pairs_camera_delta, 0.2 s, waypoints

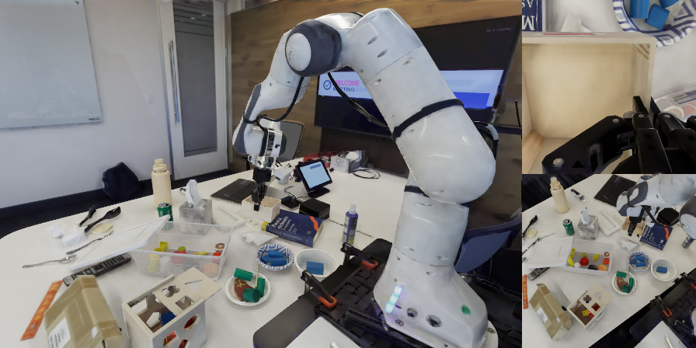R -15 133 1029, -13 97 21, -33 16 -93, 6. Camera 650, 3 -94 -33

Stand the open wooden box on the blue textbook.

position x=+24 y=+7 z=+35 rotation rx=+2.4 ry=+1.2 rz=-1.8 grip=-5
